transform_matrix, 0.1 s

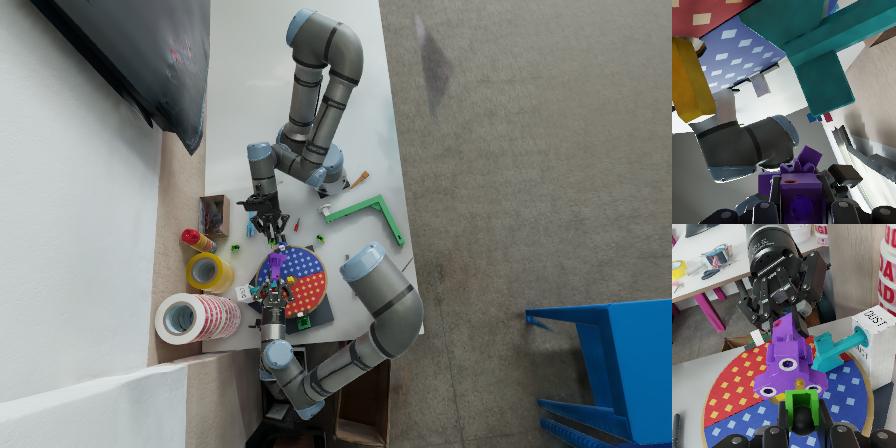R 300 -90 237, 26 79 -56, 87 -45 -22, 22. L 343 18 213, -36 -91 -20, 84 -41 36, 27. Camera 219 244 1429, -11 -24 -96, -91 42 0
right matrix: 0.424 0.867 0.261 0.300 0.426 -0.445 0.787 -0.090 0.799 -0.223 -0.559 0.237; gripper: 0.022
left matrix: 0.413 0.837 -0.359 0.343 0.036 -0.409 -0.912 0.018 -0.910 0.364 -0.199 0.213; gripper: 0.027

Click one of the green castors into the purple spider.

right matrix: 0.423 0.868 0.261 0.301 0.425 -0.444 0.789 -0.085 0.800 -0.223 -0.557 0.237; gripper: 0.000
left matrix: 0.388 0.853 -0.348 0.344 0.040 -0.393 -0.919 0.019 -0.921 0.342 -0.187 0.211; gripper: 0.000
